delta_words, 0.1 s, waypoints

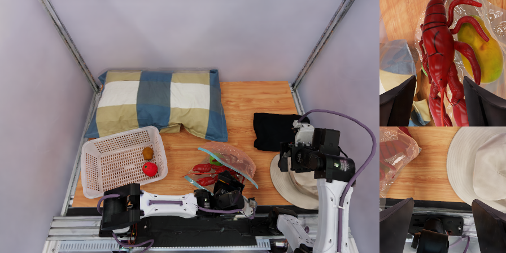R 361 747 277, -4 85 52, 100 1 6, 75. L 143 861 251, 53 59 61, -12 76 -64, 57. Camera 985, -1 87 50, 100 1 0

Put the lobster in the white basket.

R right 1 down 1 tipaway 0 open 1 L right 2 down 5 away 6 tipaway 0 close 1
